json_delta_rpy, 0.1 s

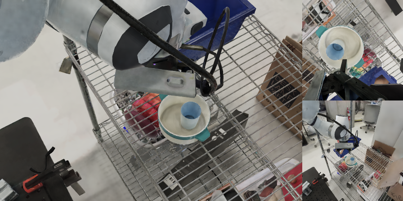R 596 158 168, 0 0 -100, -80 60 0, 88. Camera 388 -187 825, 25 43 -87, 87 -49 0

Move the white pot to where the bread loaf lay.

{"arm": {"position": {"x": 0.4, "y": 0.0, "z": 0.0}}}
